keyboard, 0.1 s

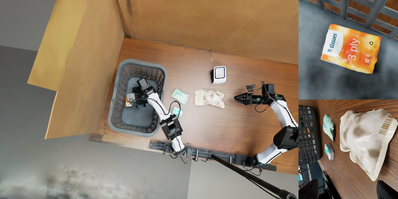R 593 1196 181, -86 50 12, 49 87 -9, 60. L -99 1222 179, -55 83 -13, -27 -3 96, 97. Camera 1315, 0 99 14, 100 0 0

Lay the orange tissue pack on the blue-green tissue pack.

L> a3 f4
